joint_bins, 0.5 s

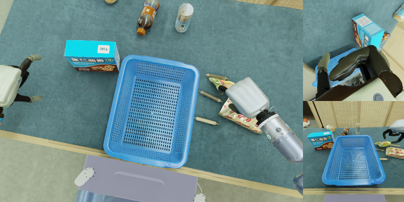R joints 32 -68 21 -81 -113 39 -1, 437 -212 127, -11 36 -93, 66 73 20, 40, tips -31 97 115, -48 129 135, -43 83 84, -52 90 63, -65 85 49. L joints -8 -71 -4 -94 87 83 10, 360 367 181, 46 -52 -72, 86 4 52, 106, tips 14 67 141, 28 160 148, 27 82 90, 50 87 92, 55 81 62. Camera 223 10 805, 22 2 -97, 21 -98 3

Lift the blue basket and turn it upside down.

137 129 120 120 105 138 115 136 128 127 129 128 131 129 128 128 128 128 128 128 128 128 128 128 128 128 128 128 128 128 255 128 128 128 128 128 128 128 128 128 128 128 128 128 128 128
